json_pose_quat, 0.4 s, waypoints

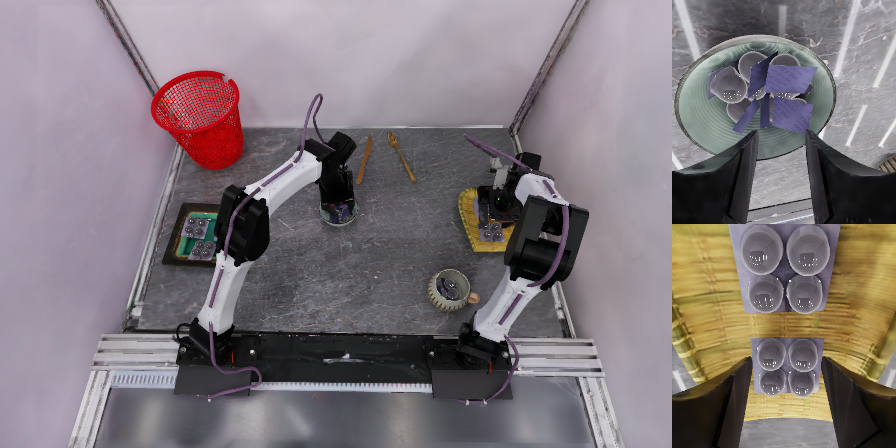R 356 -424 35, 30 0 -95, 0 -100 0, 62. L 376 0 70, 14 -20 -97, 6 -98 21, 40. Camera -170 -23 956, 49 4 -87, 2 -100 -4
{"right": {"position": [0.356, -0.424, 0.035], "rotation": [0.001, -0.988, -0.002, -0.154], "gripper": 0.062}, "left": {"position": [0.376, 0.000, 0.070], "rotation": [0.103, 0.992, 0.037, 0.067], "gripper": 0.040}}

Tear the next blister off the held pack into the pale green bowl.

{"left": {"position": [0.376, -0.001, 0.075], "rotation": [0.104, 0.992, 0.036, 0.069]}}
